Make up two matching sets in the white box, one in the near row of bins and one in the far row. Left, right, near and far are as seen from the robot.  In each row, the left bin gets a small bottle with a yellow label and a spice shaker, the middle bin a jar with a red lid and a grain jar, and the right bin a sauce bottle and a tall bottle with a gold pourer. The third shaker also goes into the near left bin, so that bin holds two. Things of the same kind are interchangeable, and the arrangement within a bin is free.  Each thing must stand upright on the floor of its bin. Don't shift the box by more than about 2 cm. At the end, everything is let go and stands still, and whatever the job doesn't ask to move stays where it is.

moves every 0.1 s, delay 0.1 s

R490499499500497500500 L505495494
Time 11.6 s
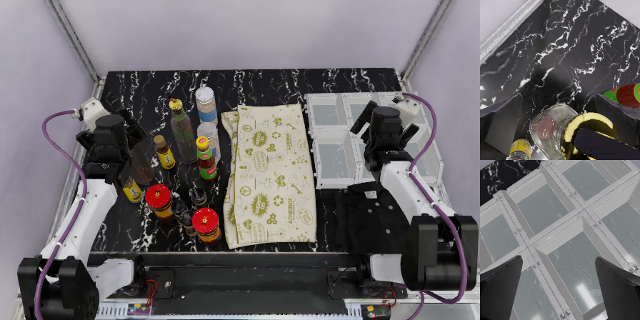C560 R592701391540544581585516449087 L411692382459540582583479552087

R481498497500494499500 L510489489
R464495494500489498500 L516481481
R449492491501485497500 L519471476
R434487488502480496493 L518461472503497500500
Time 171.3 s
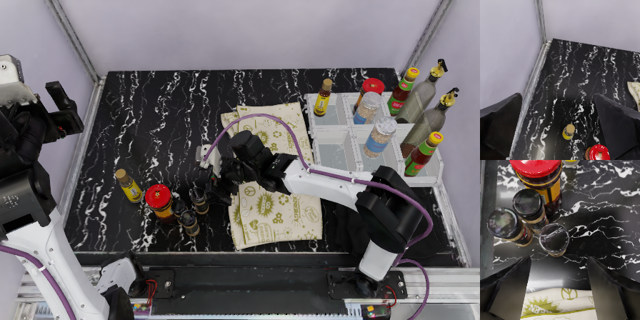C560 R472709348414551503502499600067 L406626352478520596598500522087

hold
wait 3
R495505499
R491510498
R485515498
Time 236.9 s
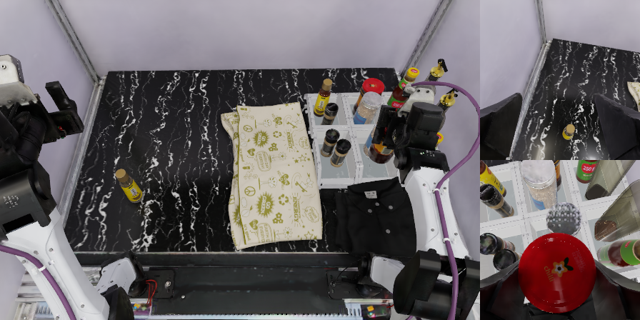C560 R595689381516551584598499481067 L406626352478520596598500522087

R500501500
R501504500
R501512500
R501521500
R501531500
R501535501
R501532503
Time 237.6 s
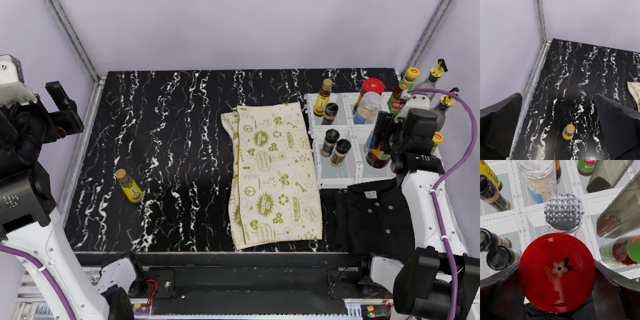C560 R595696381516553583598499481067 L406626352478520596598500522087

R501526505503500499490
R502519506504500499490
R502508507505500499490
R502505507504500499490
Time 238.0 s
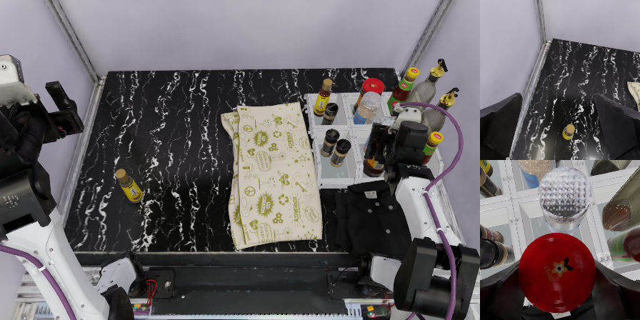C560 R595706380516554583598499481067 L406626352478520596598500522087

R501504506504500499490
R501507504
R501511502
R501511501
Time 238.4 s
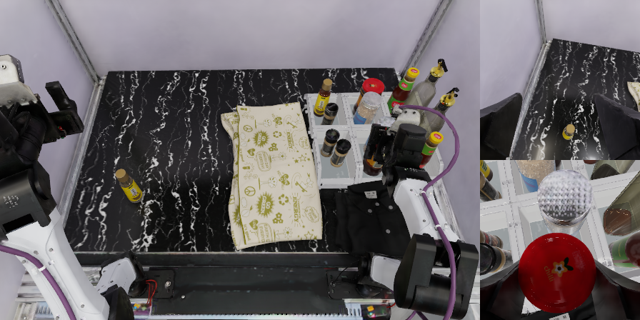C560 R595708381517551584598499481067 L406626352478520596598500522087

R500509502
R500508502
R501507502
R501506502
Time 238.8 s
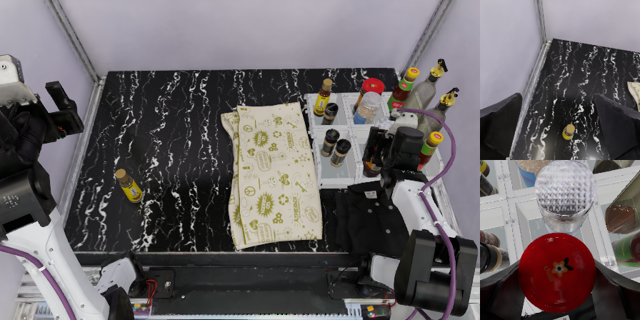C560 R595711381516551584598499481067 L406626352478520596598500522087

R500504501
hold
hold
hold
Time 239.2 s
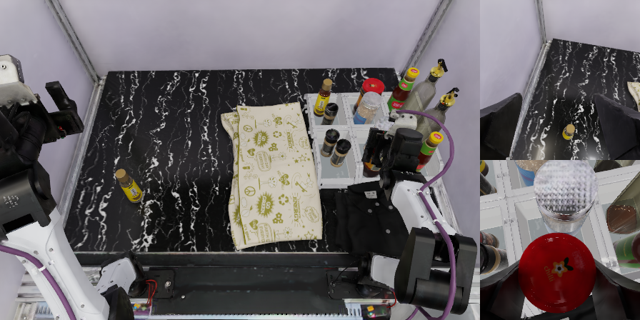C560 R595712382517551584598499481067 L406626352478520596598500522087

hold
hold
hold
hold
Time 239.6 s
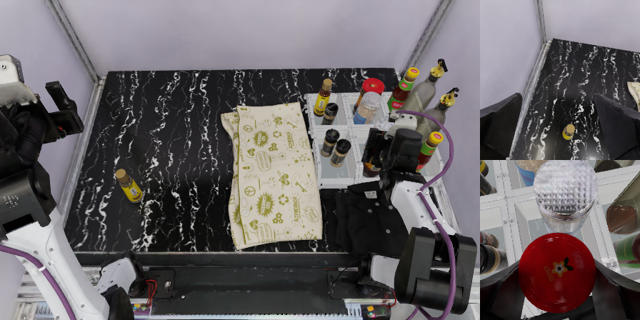C560 R595712382517551585598499481067 L406626352478520596598500522087

R500505501
R500511501
R500511500
R500507500
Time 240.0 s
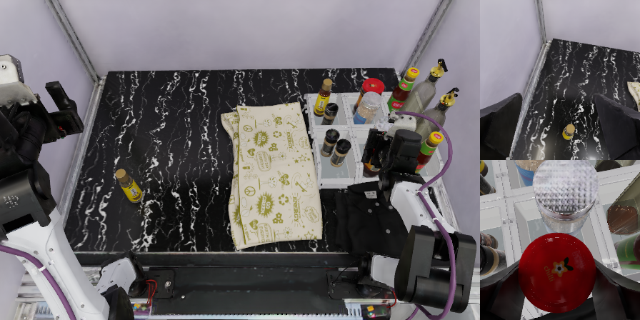C560 R596713382517550585598499481067 L406626352478520596598500522087

R500506498498500501519
R500506498498500501519
R500506497498500501518
R498513492494500501500
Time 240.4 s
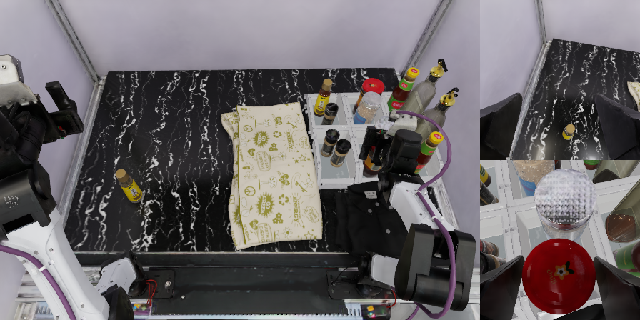C560 R596712384517545587598499481082 L406626352478520596598500522087

R498519489491500502500
R498520488490500502500
R498519488490500502500
R496508482491500502500
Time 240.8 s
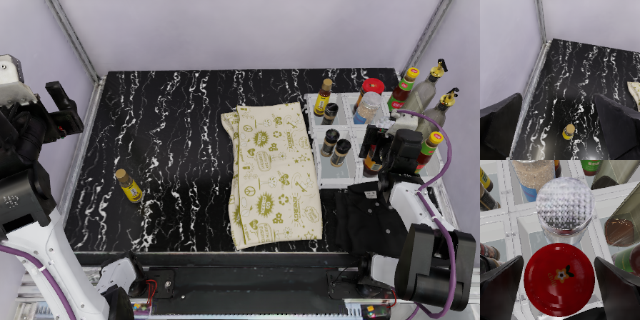C560 R596711384517544588598499481084 L406626352478520596598500522087

R495495478493500502500
R494483472495500501500
R494474470
R490473468499499500500
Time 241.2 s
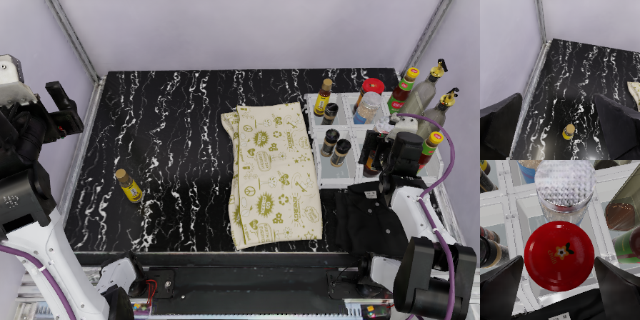C560 R595710378517549586598499481084 L406626352478520596598500522087

R486476466
R473482468498495501500
R461485471498492501500
R445490477498488501500
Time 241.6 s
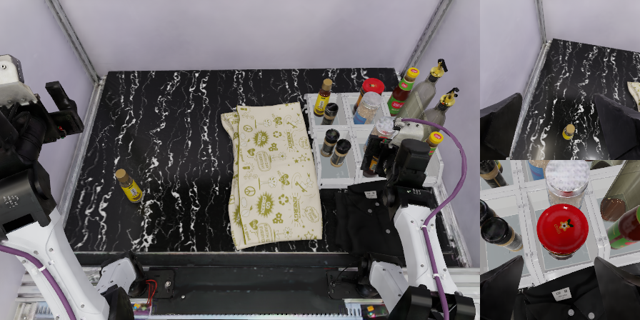C560 R590702369515546588599499484084 L406626352478520596598500522087

R438494481499488500500
R435497485500488500495
R435499489501489500495
R435500492502490500493
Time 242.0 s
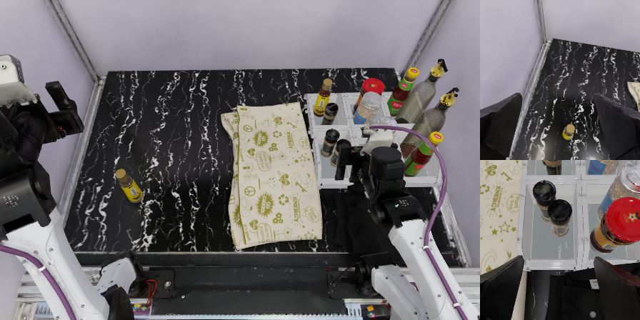C560 R568699364495545589600500506082 L406626352478520596598500522087

R433500495503490500500
R429498499505490501495
R427493502507490502500
R424488504509489504500
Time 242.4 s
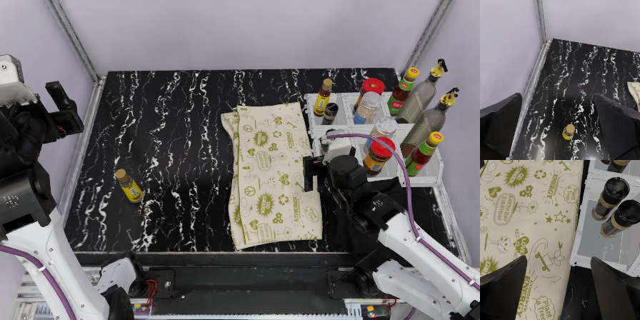C560 R546701361480546586597499524076 L406626352478520596598500522087

R421479506511488506500
R418474508512488508495
R415474507512487509495
R413476505511485509494
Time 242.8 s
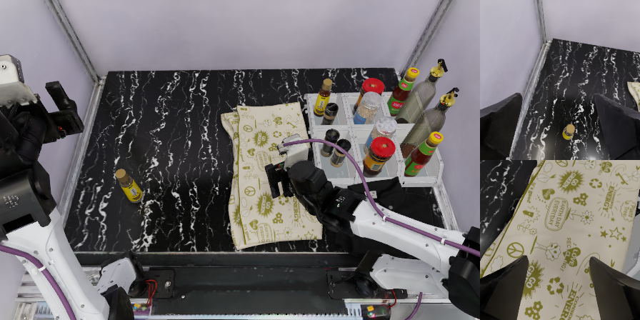C560 R519704359463544582590497543072 L406626352478520596598500522087

R412477503511484509500
R411477502510483509500
R408477500510481509500
R406478497509479509495
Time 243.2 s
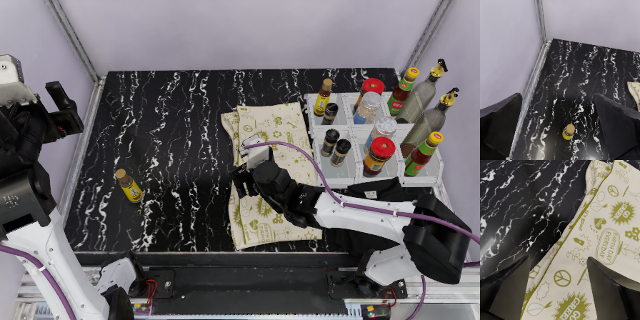C560 R494703360448538577582498557068 L406626352478520596598500522087

R406480495508478509495
R406481493508477508494
R406482491507476508500
R406482489507476508495
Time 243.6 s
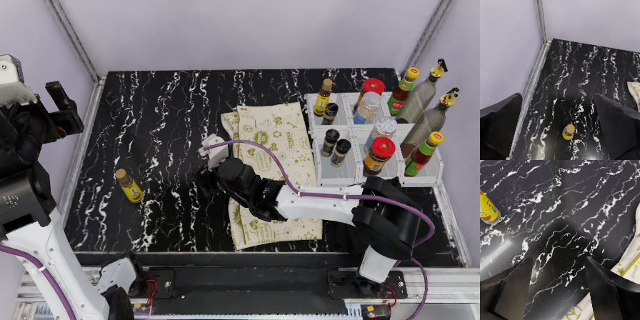C560 R467702360432531567570499571062 L406626352478520596598500522087

R406483486506475508500
R411484484506476507500
R417485482505477506500
R432487481505480505500
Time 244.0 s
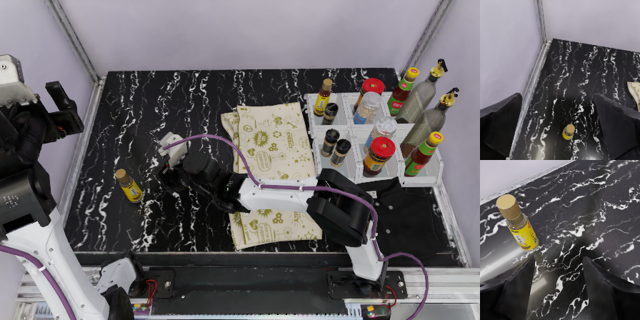C560 R443700360419525554556501583058 L406626352478520596598500522087

R444490481504483503500
R460495482502487501500
R470499484501489499500
R481501486501492498500
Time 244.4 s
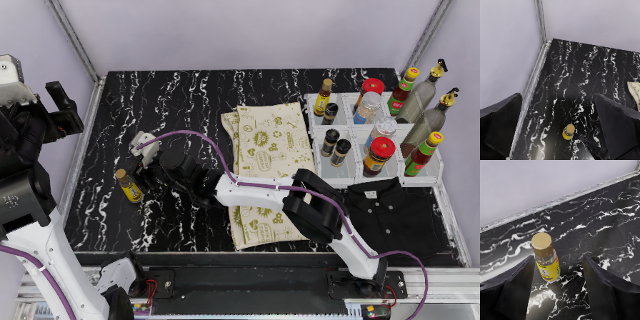C560 R423696358411517541542501591058 L406626352478520596598500522087

R489502488501495498500
R493502489501496498500
R494502490501497499500
R494502490501497499500
